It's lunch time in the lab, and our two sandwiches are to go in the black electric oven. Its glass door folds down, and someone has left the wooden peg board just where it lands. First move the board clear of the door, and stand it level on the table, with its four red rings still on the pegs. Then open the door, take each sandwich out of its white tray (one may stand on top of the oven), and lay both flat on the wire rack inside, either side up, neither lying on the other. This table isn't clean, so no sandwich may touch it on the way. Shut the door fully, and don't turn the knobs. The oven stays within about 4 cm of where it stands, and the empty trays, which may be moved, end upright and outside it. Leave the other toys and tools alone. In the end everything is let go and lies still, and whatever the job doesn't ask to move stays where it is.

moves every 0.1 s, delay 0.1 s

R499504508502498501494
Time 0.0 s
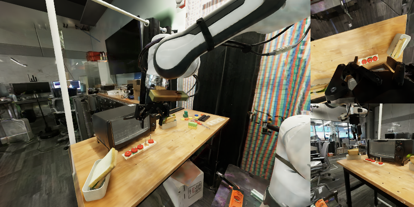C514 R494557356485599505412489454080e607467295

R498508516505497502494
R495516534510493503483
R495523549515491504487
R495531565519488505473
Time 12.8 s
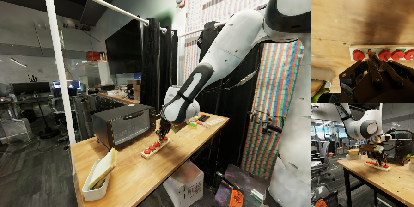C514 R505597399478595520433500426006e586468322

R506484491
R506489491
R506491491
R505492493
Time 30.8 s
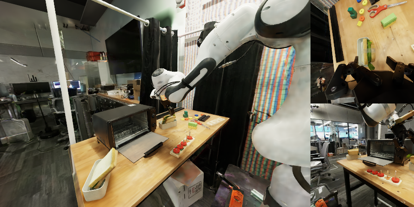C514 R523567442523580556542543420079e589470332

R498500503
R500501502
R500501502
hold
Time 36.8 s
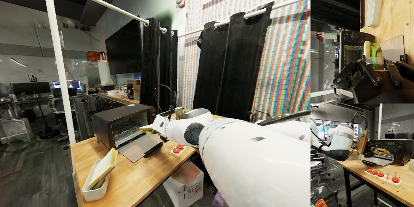C514 R499576397466534588527593474040e548529249

hold
hold
hold
hold
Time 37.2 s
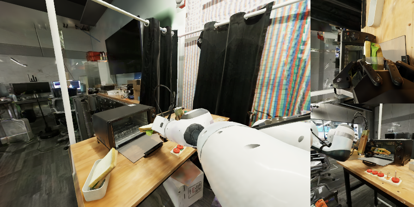C514 R498576397465534588528593475040e547530249

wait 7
R502500500
R502500500
R502500500
R502500499e503492500
R500498496498501500490e507487498
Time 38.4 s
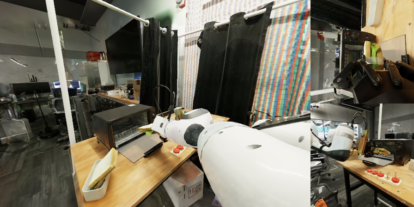C514 R498575396465533588527593476040e548529249

R497498490496501500490e513478496
R494495484494502501490e521468494
R493493478492503501490e530457493
R492492474491503502490e538448494
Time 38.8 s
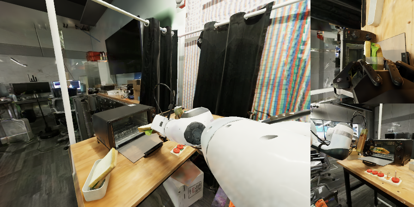C514 R497574393465536587527592473040e552524247

R492490472490504502490e544440499
R494489472490504502490e549433505
R498488474490504501490e553429513
R501487478491504501490e556426523
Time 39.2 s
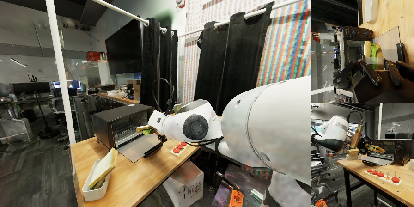C514 R496569385467541585524591466040e565509246

R505490483491504500490e556425533
R508491490493504500490e554427544
R508491499495503500490e551429554
R507493506498502500490e546434563
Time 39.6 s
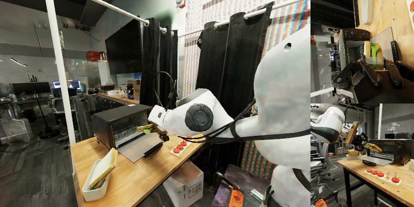C514 R501566380471546584525588460040e583489255

R505495513500502500490e539440569
R501497519502501500490e531448574
R497500523504499500490e523456576
R493501527505498501490e514463576
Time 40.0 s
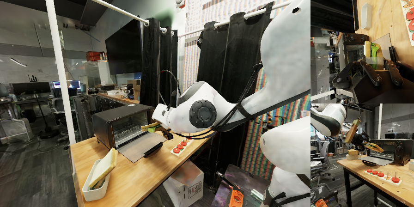C514 R505566383473546585527588461040e593477270

R489503529507497502490e507471573
R485503529507496503490e500478568
R482503527508495504490e495484561
R480501524508495504490e493489552
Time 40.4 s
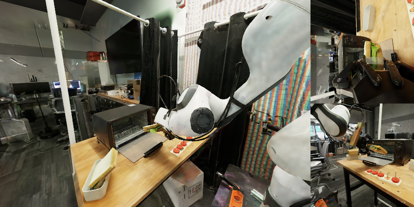C514 R505571390471542586530589467040e595468290

R479498521508495505490e492493543
R479495517507496505490e492496532
R481490513506497505490e494498521
R484486510505497505490e497499511
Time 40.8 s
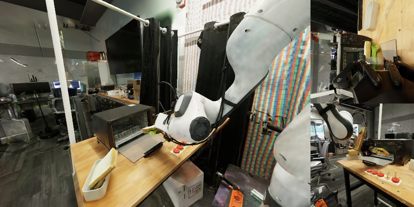C514 R503575393469539587531590470040e594467299

R486483508505498506490
R488481508505498506490
R489481507504499506490
R489481507504499505490
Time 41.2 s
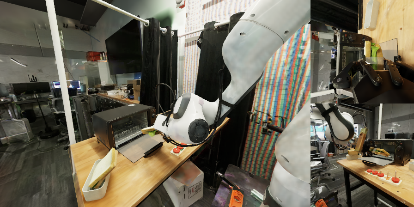C514 R502575394468538587531591472040e593466302

R491484506503499504490
R495489504502499503490
R498494502
R501497500
